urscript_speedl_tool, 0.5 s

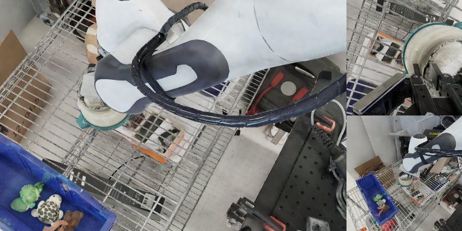R -123 783 423, -15 99 1, -99 -15 6, 22. Camera 866, 0 91 42, 100 0 0

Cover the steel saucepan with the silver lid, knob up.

speedl(in_tool([0.003, -0.003, -0.001, 0.00, 0.00, 0.00]), a=5)
rq_move(191)
